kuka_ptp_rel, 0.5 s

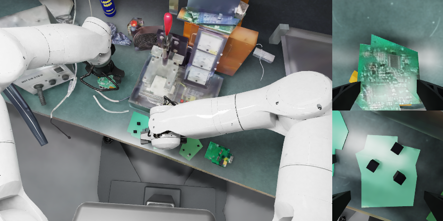R joints -13 -73 -33 -104 155 -2 -58, 249 3 28, 3 3 -100, 10 -99 -3, 89. L joints -6 -69 59 -67 -142 42 13, 471 227 47, 0 5 -100, -27 -96 -5, 76. Camera 112 -17 884, 29 2 -96, 7 -100 0

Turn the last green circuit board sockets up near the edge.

R: PTP_REL {A1 3.60, A2 20.04, A3 2.97, A4 -10.71, A5 -0.43, A6 4.33, A7 14.94}
R: GRIP(89.8)
L: PTP_REL {A1 -6.89, A2 11.58, A3 -2.18, A4 -10.05, A5 -0.52, A6 5.48, A7 -12.29}
L: GRIP(62.9)
